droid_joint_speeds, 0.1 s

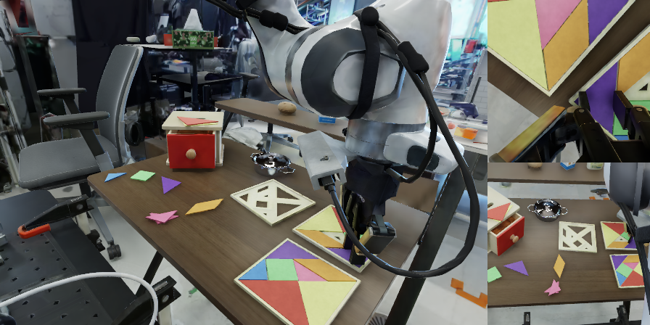R joints -4 50 -17 -96 21 144 14, 625 -231 18, 0 -1 -100, 72 69 -1, 32. Camera 249 -348 318, 65 64 -41, 71 -70 4

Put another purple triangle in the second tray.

[0.05, -0.17, -0.03, -0.13, -0.01, -0.04, -0.03, 0.61]
